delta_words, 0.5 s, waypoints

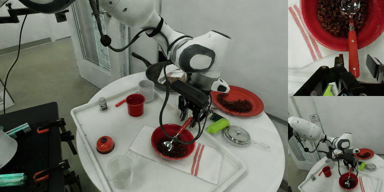R 174 501 480, -17 98 -14, -62 0 78, 41. Camera 587, 0 61 79, 100 0 0

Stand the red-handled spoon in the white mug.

R right 1 up 2 away 1 tipaway 0 close 39
